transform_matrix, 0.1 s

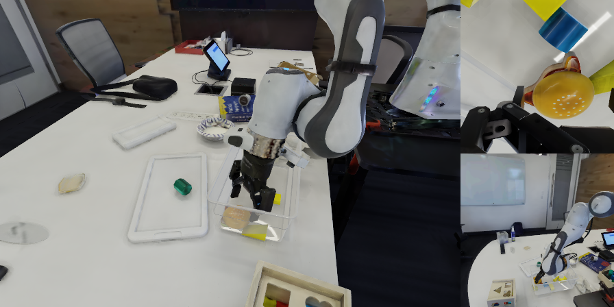R 467 390 37, 17 23 -96, -66 75 6, 88. Camera 415 783 510, 17 -78 -60, -98 -21 0
matrix: -0.734 -0.657 0.172 0.467 -0.618 0.751 0.231 0.390 -0.281 0.064 -0.958 0.037; gripper: 0.088

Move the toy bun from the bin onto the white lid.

matrix: -0.731 -0.658 0.181 0.471 -0.619 0.751 0.231 0.395 -0.288 0.057 -0.956 0.023
